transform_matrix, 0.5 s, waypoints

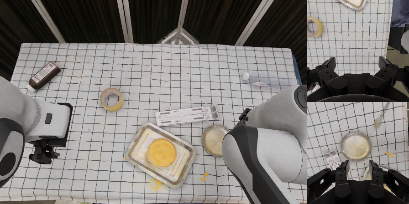R 388 -274 214, 2 0 -100, -98 18 -2, 40. L 328 260 302, -2 0 -100, -100 -3 2, 85. Camera 241 0 858, 36 1 -93, 6 -100 1
right matrix: -0.180 -0.984 0.020 0.388 -0.984 0.180 -0.001 -0.274 -0.003 -0.020 -1.000 0.214; gripper: 0.040
left matrix: 0.033 -0.999 -0.021 0.328 -0.999 -0.033 0.004 0.260 -0.004 0.021 -1.000 0.302; gripper: 0.085

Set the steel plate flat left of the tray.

right matrix: -0.446 -0.895 -0.005 0.466 -0.895 0.446 0.000 -0.308 0.002 0.004 -1.000 0.056
